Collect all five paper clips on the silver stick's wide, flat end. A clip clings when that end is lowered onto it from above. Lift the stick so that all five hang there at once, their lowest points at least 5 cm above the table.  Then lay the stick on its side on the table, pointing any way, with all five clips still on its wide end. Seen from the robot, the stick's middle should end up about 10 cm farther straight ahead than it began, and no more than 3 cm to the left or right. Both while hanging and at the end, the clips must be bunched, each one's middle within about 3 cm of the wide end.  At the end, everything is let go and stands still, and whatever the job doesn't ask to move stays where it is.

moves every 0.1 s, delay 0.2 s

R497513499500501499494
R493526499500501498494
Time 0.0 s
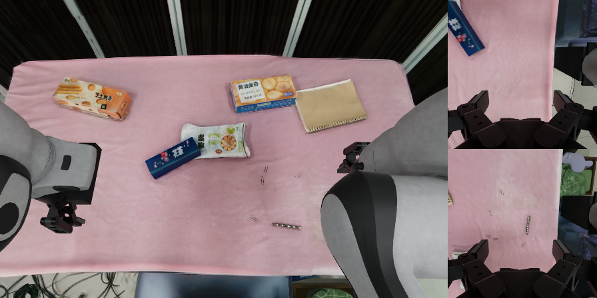C567 R560638285501600502498502400085e556556165 L434642284499600497500497400085e431556168

R489540498499502497485
R487550497499503496489
R486554496498503495492
R485554496499503495489
R485554496499503495489
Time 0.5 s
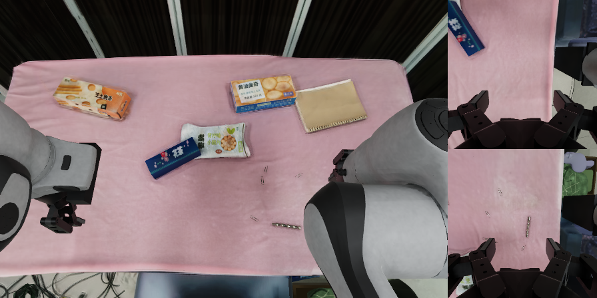C567 R558647285504600502497502400068e555555168 L434642284499600497500497400085e431556168

R486552496499503496493
R486552496499503496490
R486553497499503496490
R486553497499503495493
R486553497499503495489
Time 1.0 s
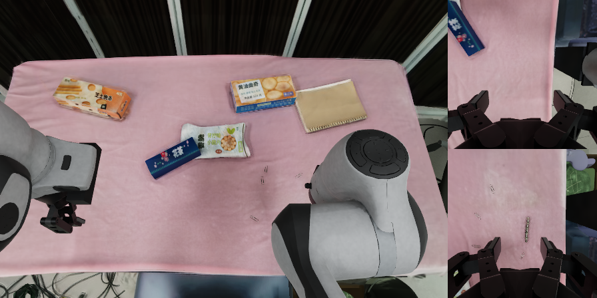C567 R553665284509600500494501400050e553552176 L434642284499600497500497400085e431556168

R486554496499503495489
R487553496499503495492
R489553497498503495500
R490549497498503496500
R491544498498503497500
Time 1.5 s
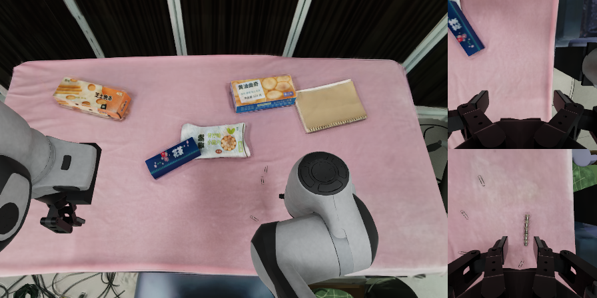C567 R548682283514599500491501400035e552548191 L434642284499600497500497400085e431556168

R492538499499503498500
R493529500
R493524501499502499500
R494519502
R494517502500501499500
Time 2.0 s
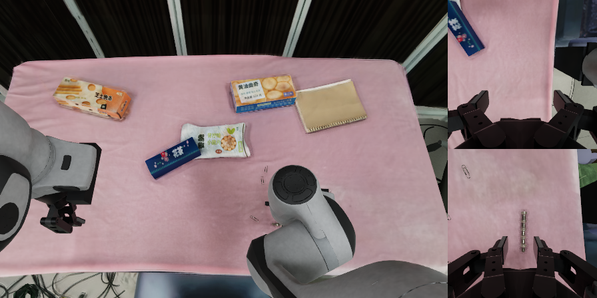C567 R545696282518598498488500401035e551548207 L434642284499600497500497400085e431556168

R494515502
R495515501500501499500
R495514501
R495514501
R495512501
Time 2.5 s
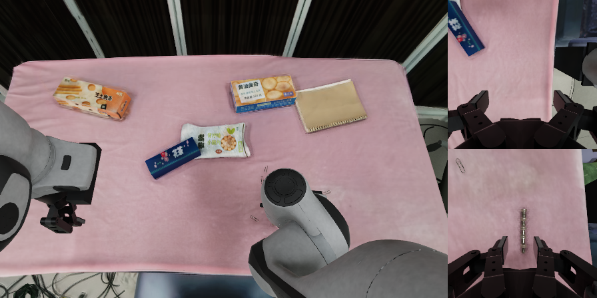C567 R544700282520598498488500401035e551548215 L434642284499600497500497400085e431556168

R496509501
R497506501
R497505501
R498504501
R498504501
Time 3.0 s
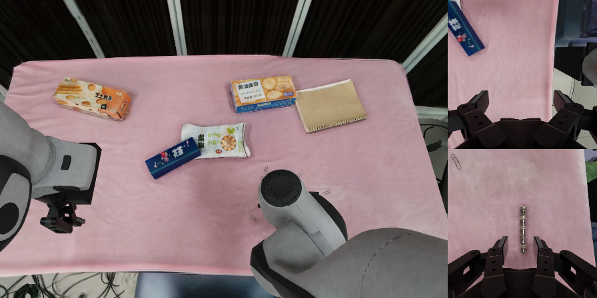C567 R543703282520598497487500401035e552549219 L434642284499600497500497400085e431556168

R498503500
R499502500
hold
hold
hold
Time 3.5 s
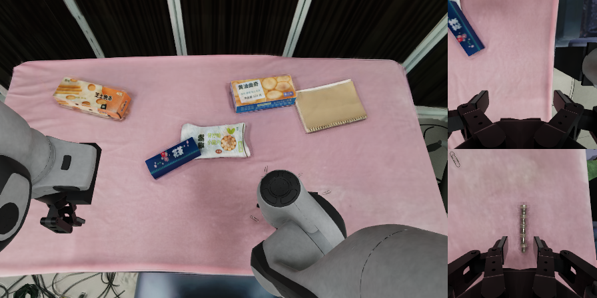C567 R543703282520598497487500401035e552549220 L434642284499600497500497400085e431556168

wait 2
R499505498
R498509497
R497512496
R497512495
R498512497
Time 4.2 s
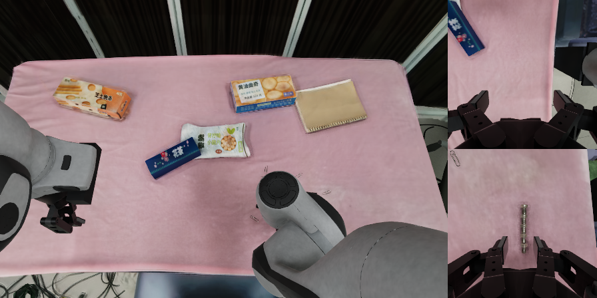C567 R543704282520598498487501401035e553550221 L434642284499600497500497400085e431556168

R499511499
R500511501
R501508501
R501508501
R502507501
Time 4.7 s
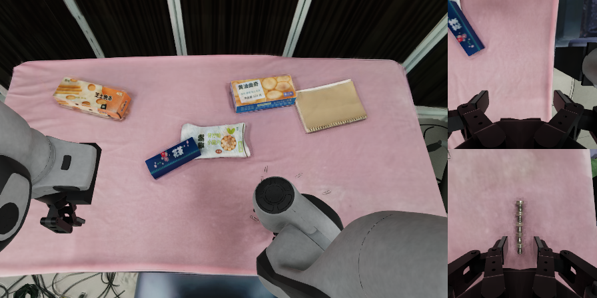C567 R541708281520598498487501401035e554551226 L434642284499600497500497400085e431556168

R502505501
R503504501
R503502501
R503501502
R503501501
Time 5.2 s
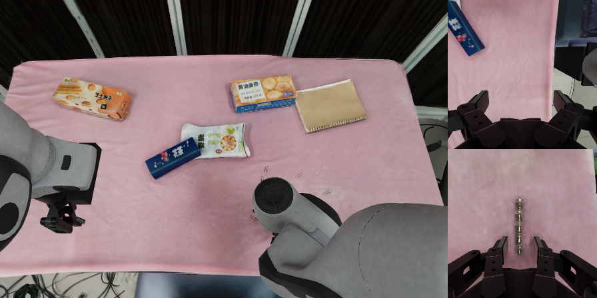C567 R541710281520598498487500401035e555552229 L434642284499600497500497400085e431556168

R503501501
R502501501
hold
hold
hold
hold
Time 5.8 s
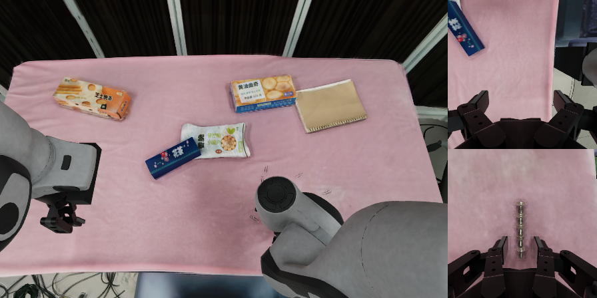C567 R542710281520598497486500401035e555552229 L434642284499600497500497400085e431556168

hold
hold
hold
hold
hold
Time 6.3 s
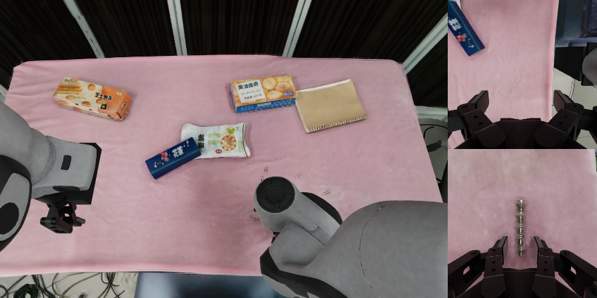C567 R542710281520598498487500401035e555552230 L434642284499600497500497400085e431556168

R501499500500500499465
R500499500500500499465
R500500499500500499469
R501500499500500499477
R501500499499500499485
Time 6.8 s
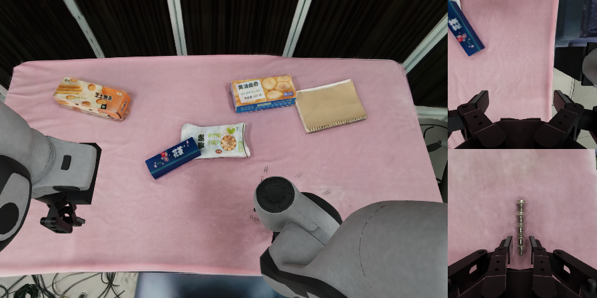C567 R542710281520598498487500401019e555552230 L434642284499600497500497400085e431556168

R501500499499500499489
R501500499499500499489
R501500499499500499489
hold
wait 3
R500490500500500502490
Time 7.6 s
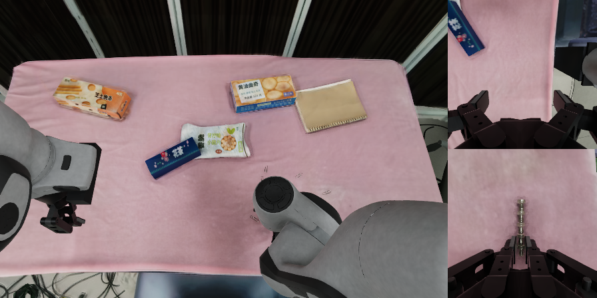C567 R542710281520598497487500401011e555552229 L434642284499600497500497400085e431556168

R500481500500500504490
R512471509500498510490
R526464518501495515490
R539464524502494519490
R547467527503493521490
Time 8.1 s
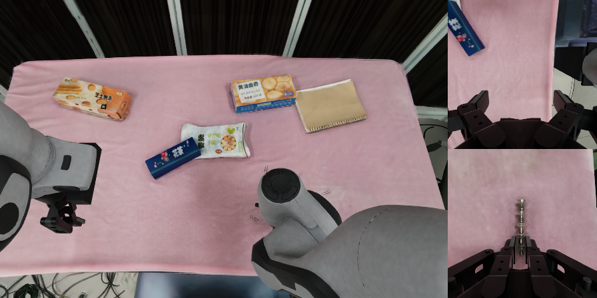C567 R541708283514599494487496401011e554551227 L434642284499600497500497400085e431556168

R544474522503493518490
R542478524503493520490
R539480527503492522490
R529484523503494517490
R530487525503494519490
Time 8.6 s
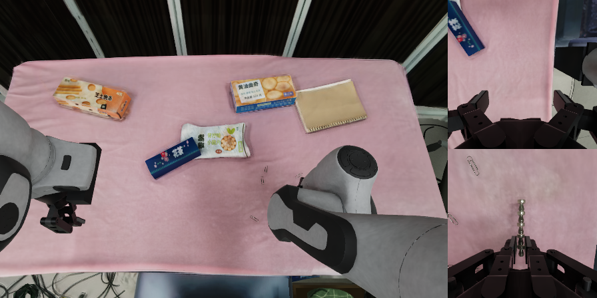C567 R554699291490599495494494400011e556549219 L434642284499600497500497400085e431556168

R530491525502493520490
R526495521502495516490
R529499522502496517490
R527501521502496517490
R524502519502496517490
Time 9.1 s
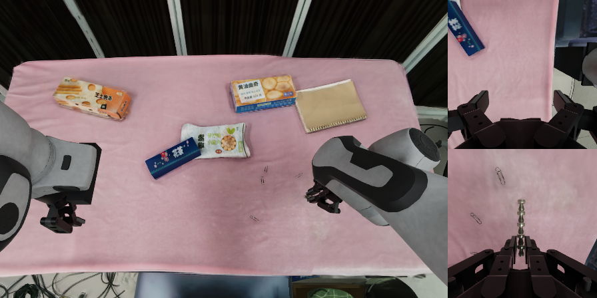C567 R562694298467594495503496400011e561550223 L434642284499600497500497400085e431556168

R523503517503497516490
R521505515503497515490
R516508511502498510490
R513510508502499506490
R509511505
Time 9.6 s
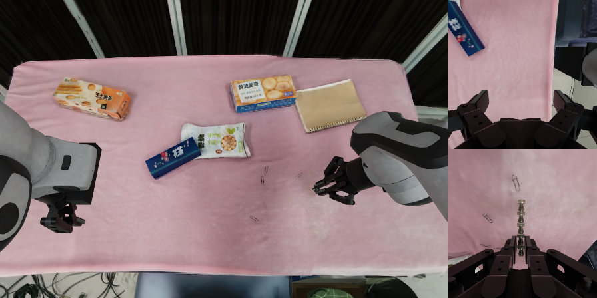C567 R568694303449586494509498400011e567553231 L434642284499600497500497400085e431556168

R506511502
R506508501
R507508501
R507509502
R508508502
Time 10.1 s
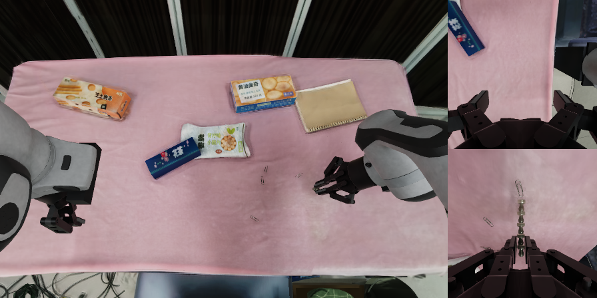C567 R568697304445584493511498401011e570556236 L434642284499600497500497400085e431556168

R508506503
R509505503502502498490
R509504503502502498490
R509503503502502498490
R509503503502502498490
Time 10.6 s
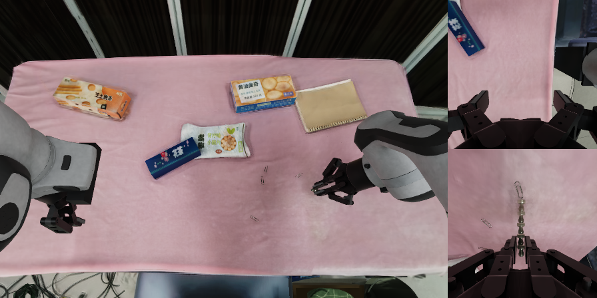C567 R568698304445583492511498401011e570556237 L434642284499600497500497400085e431556168

R509503503502502498490
R507503502
R505502500
R502501499
hold
hold
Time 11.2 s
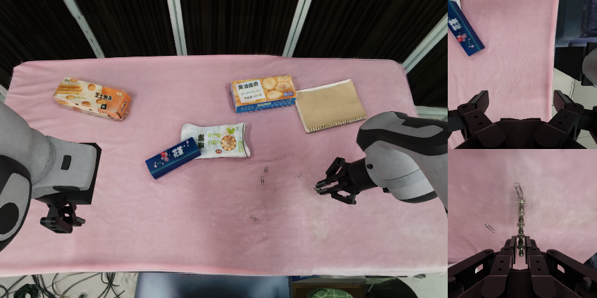C567 R570699304446584495509500400011e570556237 L434642284499600497500497400085e431556168

R498500499
R498500499
hold
hold
hold
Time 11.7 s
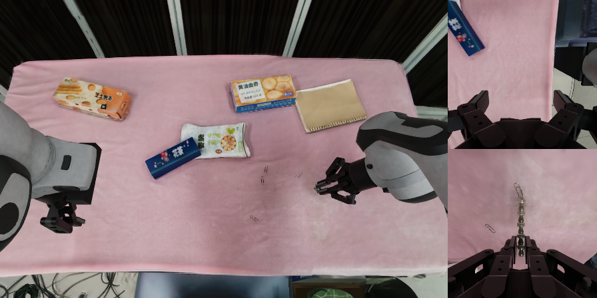C567 R570699305446584495509500400011e571556237 L434642284499600497500497400085e431556168

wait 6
R498492501
R497485503
R485481510
R473479517
R473481516
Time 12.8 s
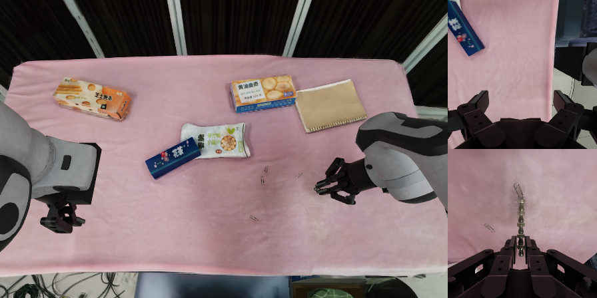C567 R570699305446584495509500400011e570556237 L434642284499600497500497400085e431556168

R466486520
R463491523
R463494524
R464498526
R466502526
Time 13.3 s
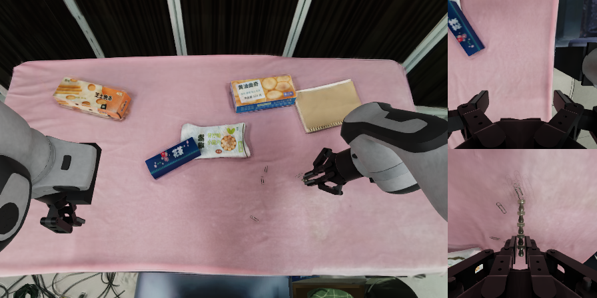C567 R559694310446584495510501401011e567555236 L434642284499600497500497400085e431556168

R477507520
R487512515
R496516510
R500517508
R500515507
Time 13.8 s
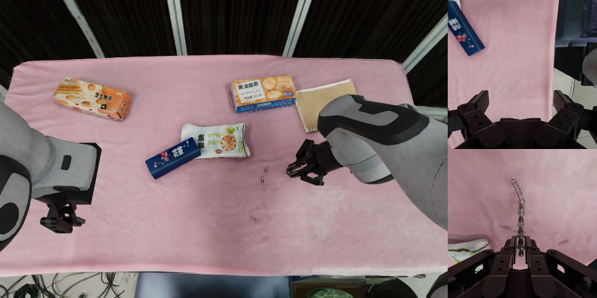C567 R550695316446584495511501401011e565556238 L434642284499600497500497400085e431556168

R500512507
R500507507
R499504508
R500502507
R500502507
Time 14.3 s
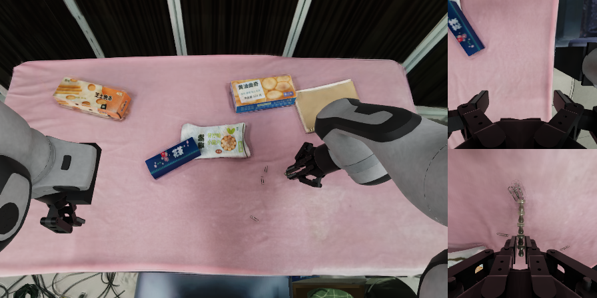C567 R550699315446584495509500400011e566558241 L434642284499600497500497400085e431556168

R498494507
R496487507
R482484509
R467482509
R465483506
R458486506
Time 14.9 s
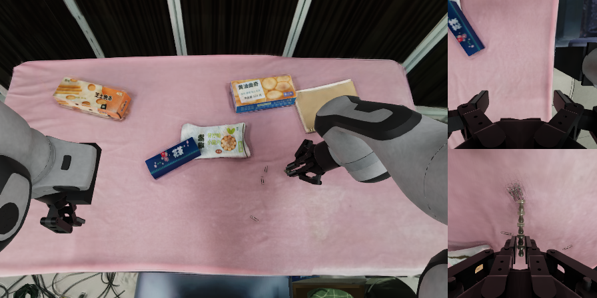C567 R549698318446584496509501400011e565558241 L434642284499600497500497400085e431556168

R456490507
R455493508
R456497509
R458499510
R471504508
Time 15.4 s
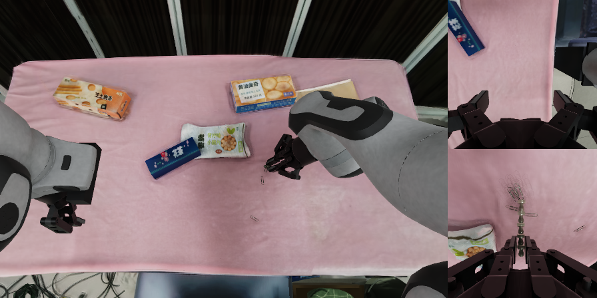C567 R533695320446584495511501401011e561557241 L434642284499600497500497400085e431556168

R484508507
R494513506
R499516505
R500514505
R499511505
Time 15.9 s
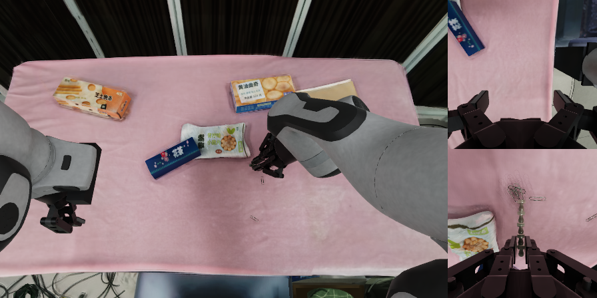C567 R525696321446584495510501401011e559558243 L434642284499600497500497400085e431556168

R499507505
R499504505
R499502505
R499502505
R499494503
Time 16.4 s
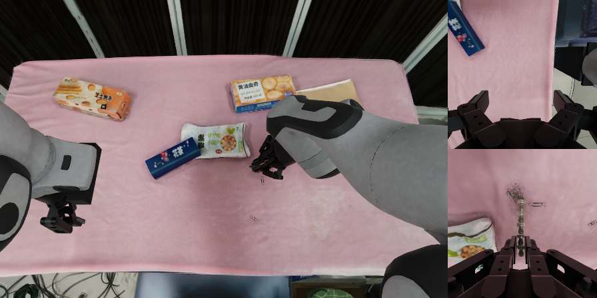C567 R525699321446584495509500400011e559559245 L434642284499600497500497400085e431556168

R499487501
R495485489
R492483478
R489486470
R488490464
R492493470
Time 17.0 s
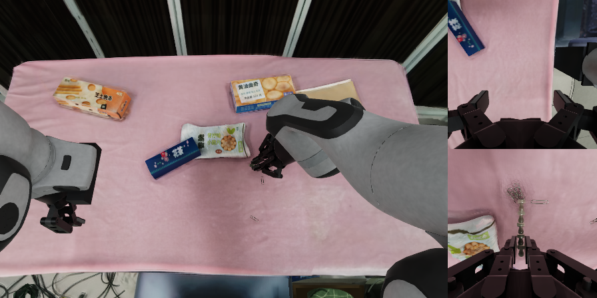C567 R524698321446584496509500400011e559559244 L434642284499600497500497400085e431556168

R496495478
R500498487
R501500492
R501503494
R500506494
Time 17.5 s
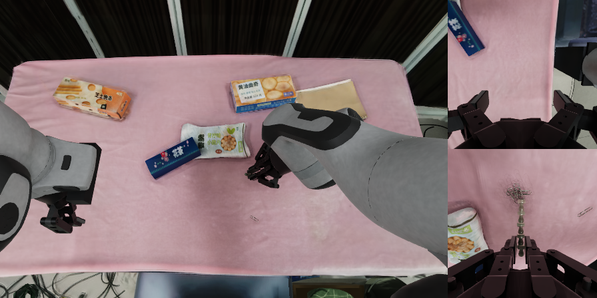C567 R522697314445584495509499400011e558557240 L434642284499600497500497400085e431556168

R500507495
R500507495
R499506495
R499504496
R499503496
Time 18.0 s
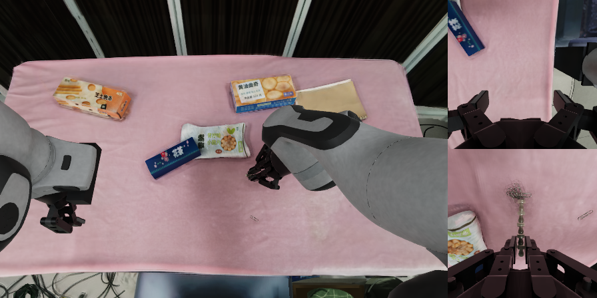C567 R522699314446584495509500400011e558557241 L434642284499600497500497400085e431556168

R499502496
R498495495
R498487493
R495483481
R492479468
R489481455
R488483447
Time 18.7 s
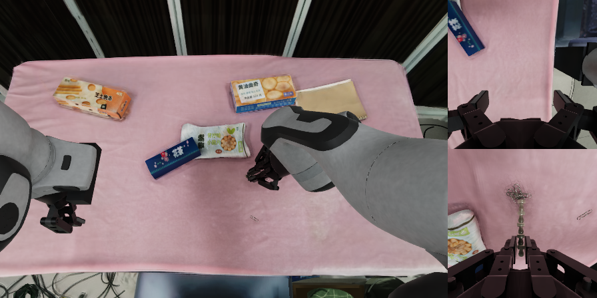C567 R522699313446584495509500400011e557556240 L434642284499600497500497400085e431556168

R491486452
R493488452
R493490452
R494491458
R494493461
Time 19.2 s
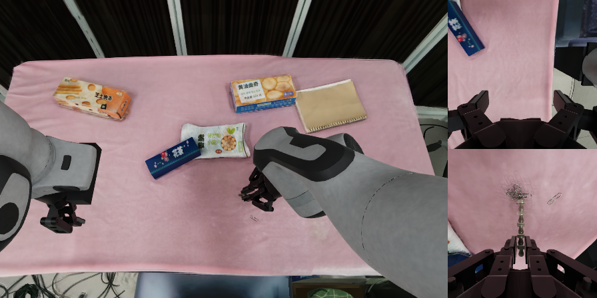C567 R517696298445583494509499400011e554552230 L434642284499600497500497400085e431556168

R495494464
R497496474
R499498483
R501500492
R501502497
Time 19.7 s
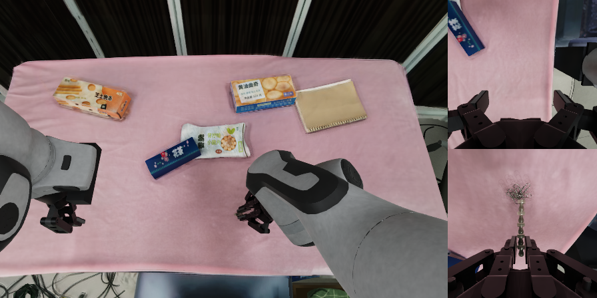C567 R514697286446584494509499400011e552550222 L434642284499600497500497400085e431556168

R500504498
R500507499
R499508499
R498507499
R497504500
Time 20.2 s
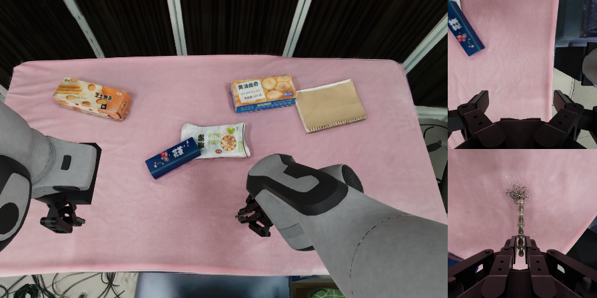C567 R515698285446584495509500400011e552550222 L434642284499600497500497400085e431556168

R497503500
R497502500
R497502501
R497488501
R497474501
R498450501
R498427500
